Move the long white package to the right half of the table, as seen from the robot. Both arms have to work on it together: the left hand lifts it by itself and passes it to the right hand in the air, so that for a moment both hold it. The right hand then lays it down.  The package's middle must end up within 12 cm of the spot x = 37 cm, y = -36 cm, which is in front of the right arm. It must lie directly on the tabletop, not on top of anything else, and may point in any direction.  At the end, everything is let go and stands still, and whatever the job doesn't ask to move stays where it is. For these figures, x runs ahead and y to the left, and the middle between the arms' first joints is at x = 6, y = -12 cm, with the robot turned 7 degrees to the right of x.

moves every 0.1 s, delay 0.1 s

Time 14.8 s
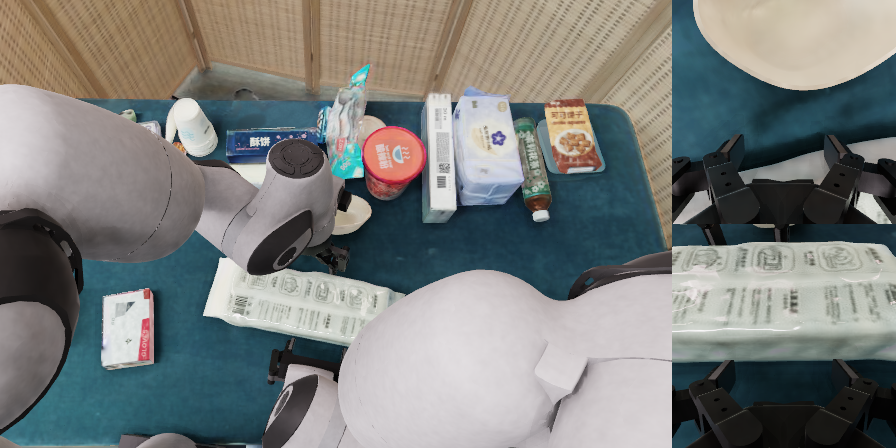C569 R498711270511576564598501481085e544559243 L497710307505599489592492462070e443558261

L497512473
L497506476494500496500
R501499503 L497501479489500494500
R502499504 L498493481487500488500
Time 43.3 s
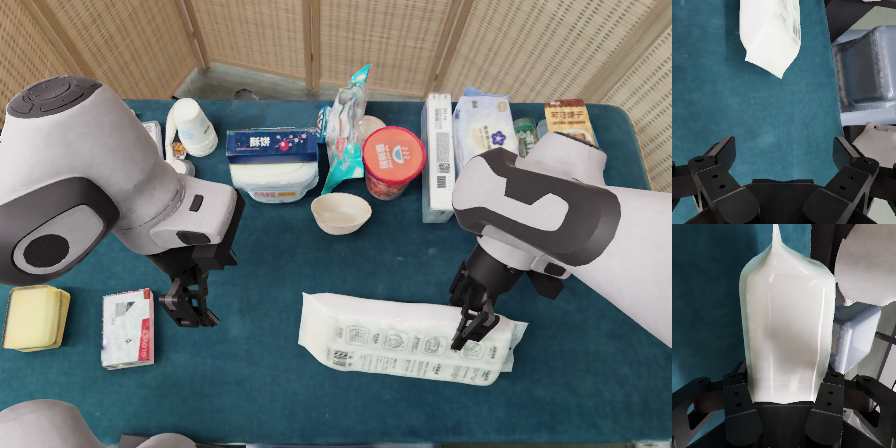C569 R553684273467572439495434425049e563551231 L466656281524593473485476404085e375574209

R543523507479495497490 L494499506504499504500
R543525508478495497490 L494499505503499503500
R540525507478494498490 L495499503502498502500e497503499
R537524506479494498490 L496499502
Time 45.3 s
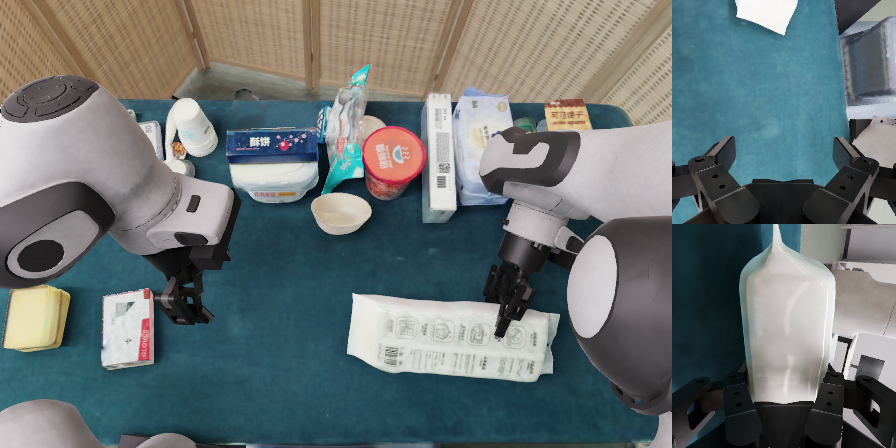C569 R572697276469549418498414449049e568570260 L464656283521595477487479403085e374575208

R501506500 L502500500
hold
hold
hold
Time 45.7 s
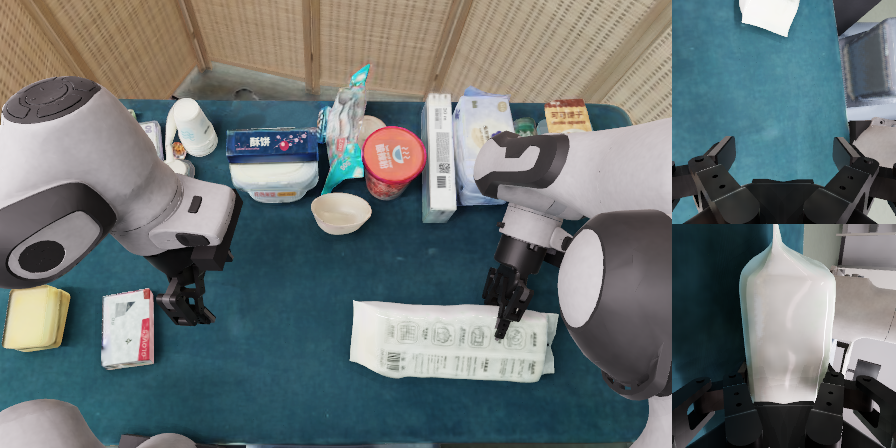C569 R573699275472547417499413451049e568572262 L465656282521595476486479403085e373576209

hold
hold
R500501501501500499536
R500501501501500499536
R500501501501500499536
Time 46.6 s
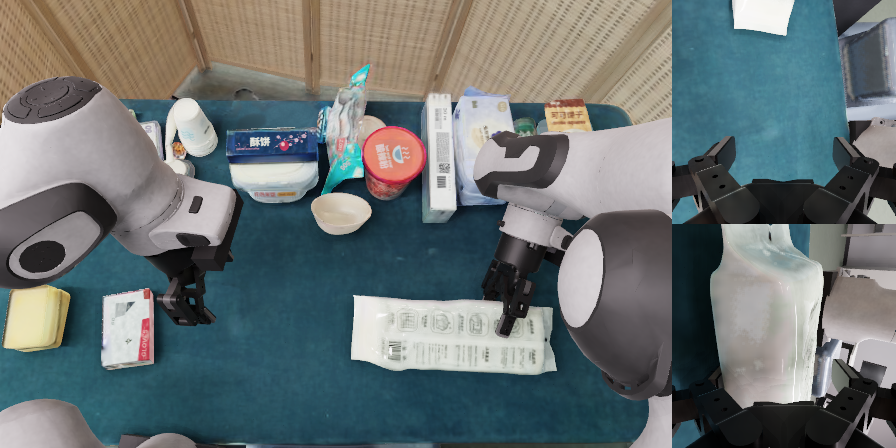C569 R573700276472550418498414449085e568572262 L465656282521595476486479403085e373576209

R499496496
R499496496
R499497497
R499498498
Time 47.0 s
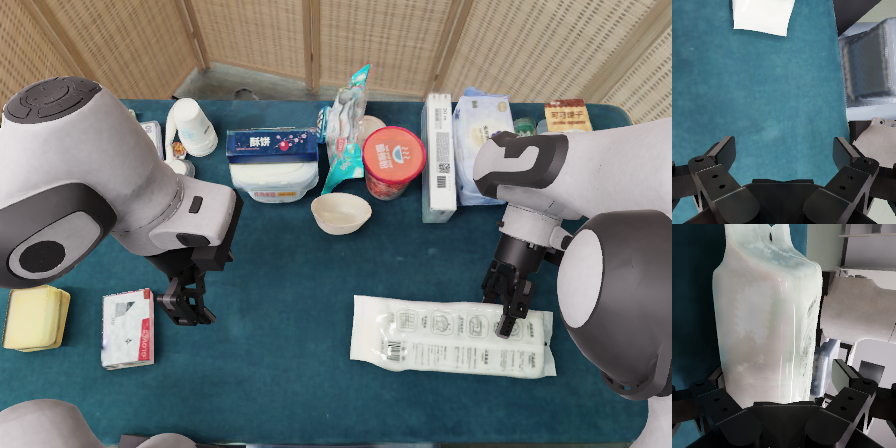C569 R573699276472548417498413450085e568572262 L465656282521595476486479403085e373576209

hold
hold
R500498508
R501497516
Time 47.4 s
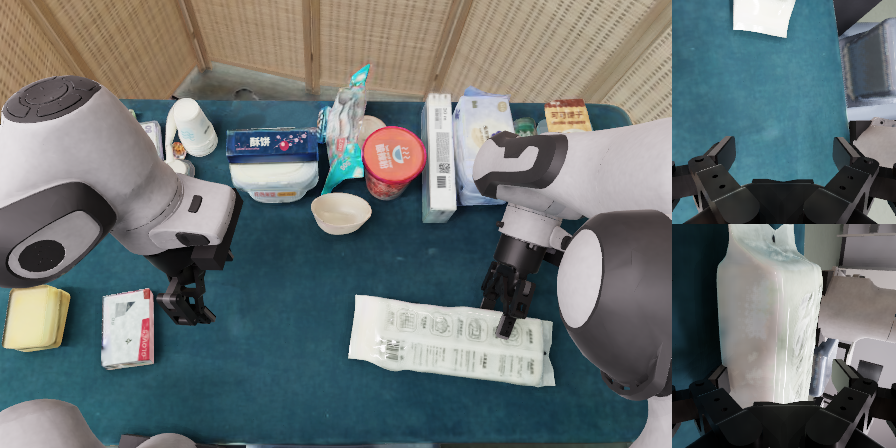C569 R573699276472548417498413451085e568572262 L465656282521595477486479403085e373576209

R501494524
R502493529
R501482529
R501471527
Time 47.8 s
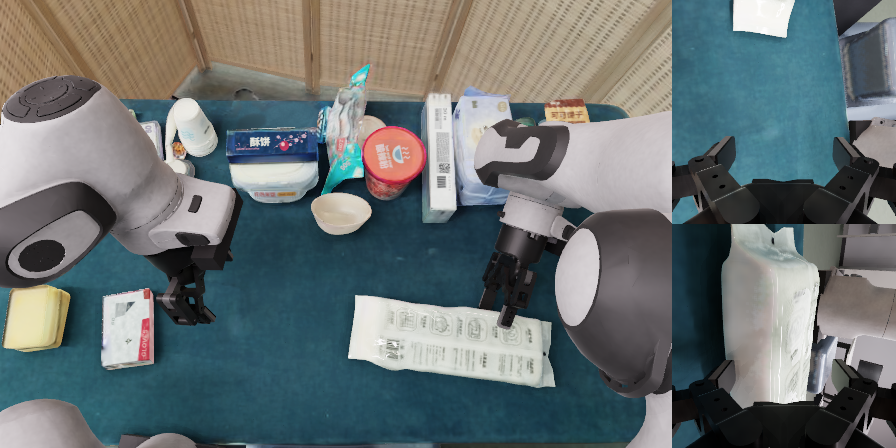C569 R573696281473548417498413451085e568572262 L465656282521595476486479403085e373576209

R500460519507501500500
R500451512515501499500
R500443503522501499500
R499436494526501499500
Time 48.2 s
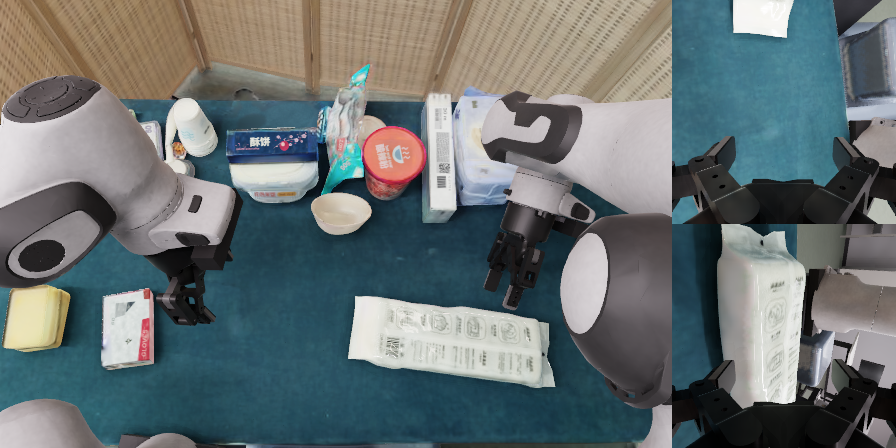C569 R573685287473553420498416445085e568567256 L465656282521595476486479403085e373576209

R498434487529501499500
R497436482531500499500
R497457482523500500500
R497477484516499500500
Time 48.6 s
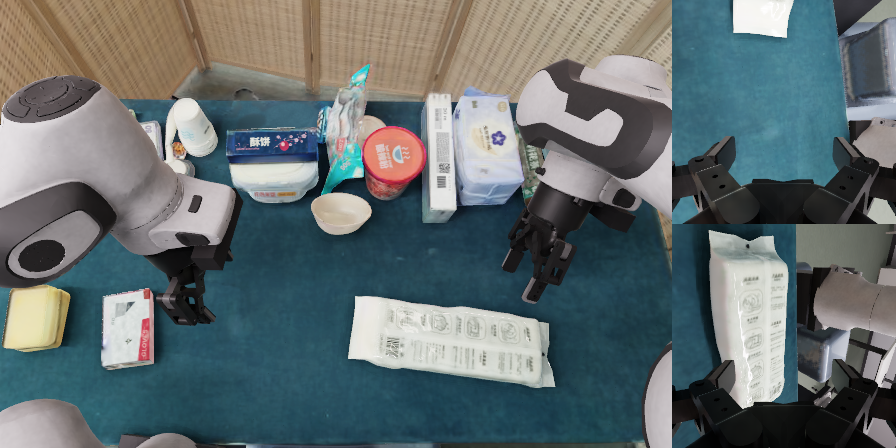C569 R574666287473572436495432426085e567553237 L465656282521595476486479403085e373576209

R498495488509499501500
R499507493505499501500
R500510497503499501500
R500509499503499501500
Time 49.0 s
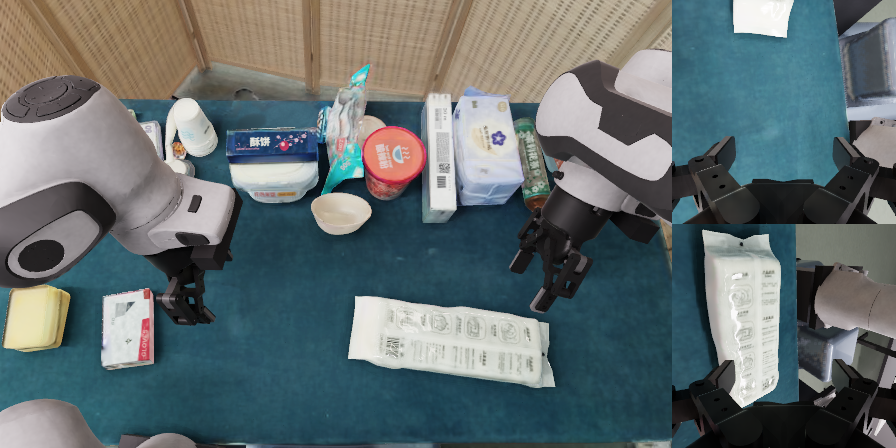C569 R573663284473575440495437423085e566548226 L465656282521595477486479403085e373576209

R501505500
hold
hold
hold
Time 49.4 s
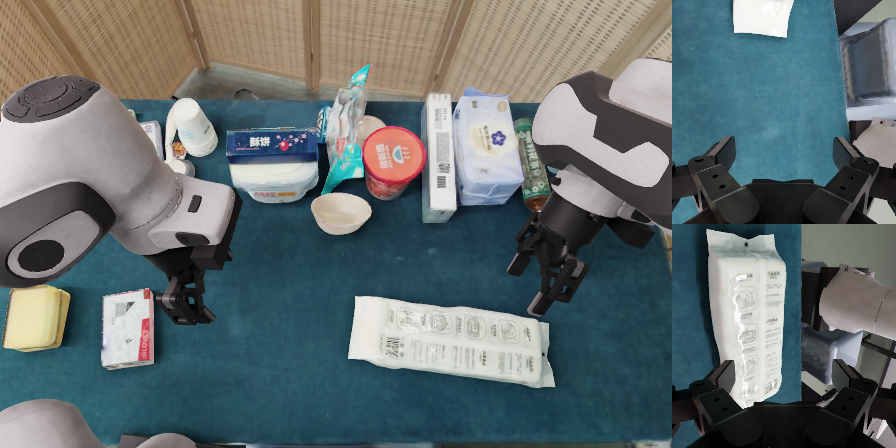C569 R573665284473576441496438422085e566548226 L465656282521595477486479403085e373576209

R499498500
R499498500
R498498500
R499498500
R499498500
R499498500
R499498500
R499498500
hold
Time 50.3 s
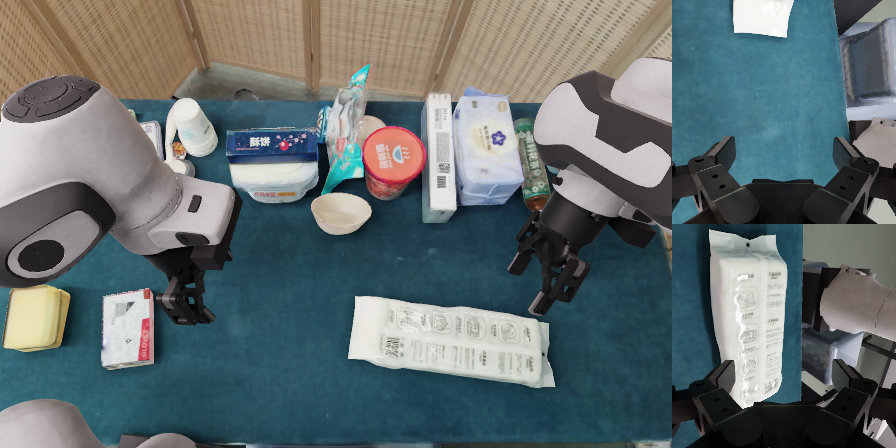C569 R573665284473577442496439421085e566548225 L465656282521595477486479403085e373576209

hold
hold
hold
hold
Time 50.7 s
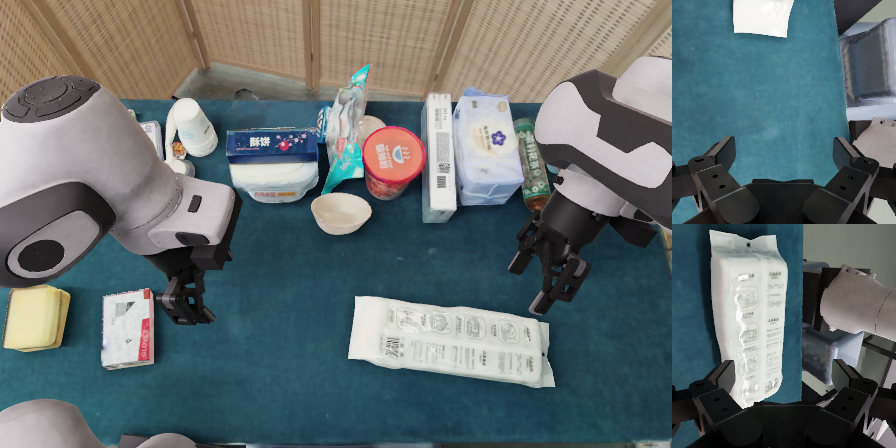C569 R573664284473577442496439421085e566548225 L465656282521595477486479403085e373576209

hold
hold
hold
hold
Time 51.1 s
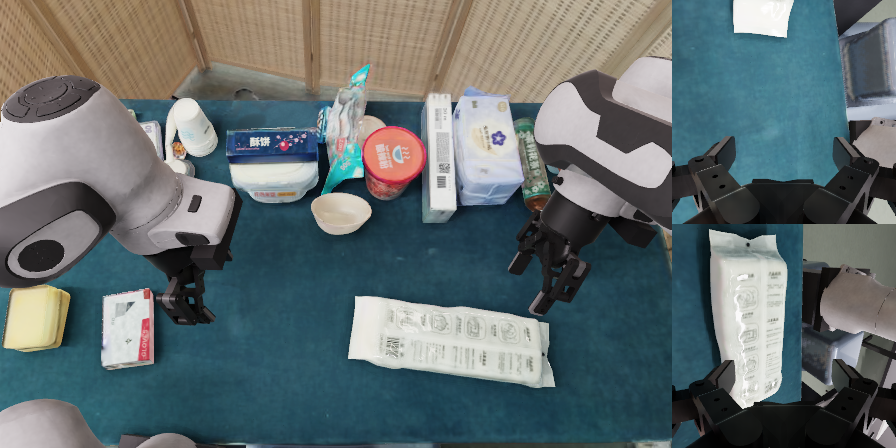C569 R573665284473577442497439421085e566548225 L465656282521595477486479403085e373576209

hold
hold
hold
hold
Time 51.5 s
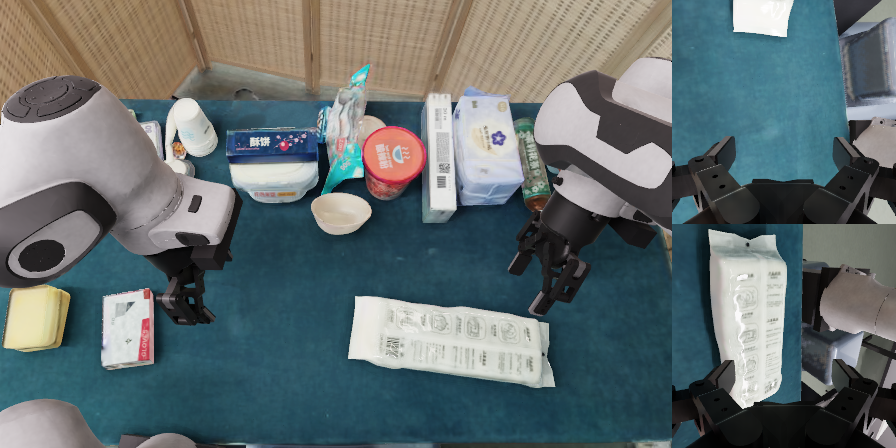C569 R573665284473577442497439421085e566548225 L465656282521595476486479403085e373575209

done
